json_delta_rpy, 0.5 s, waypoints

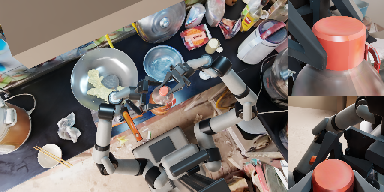R 301 -22 460, -26 94 -21, 96 26 -1, 35. L 302 -13 414, -46 -88 -14, -89 46 1, 89. Camera 127 155 1231, 24 -12 -96, -45 -89 0

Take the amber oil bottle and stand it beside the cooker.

{"right": {"position": {"x": 0.1, "y": -0.1, "z": 0.2}, "grip": 0.00}, "left": {"position": {"x": 0.4, "y": -1.1, "z": 0.0}, "rotation": {"roll": -0.8, "pitch": -0.1, "yaw": 0.3}, "grip": 0.96}}
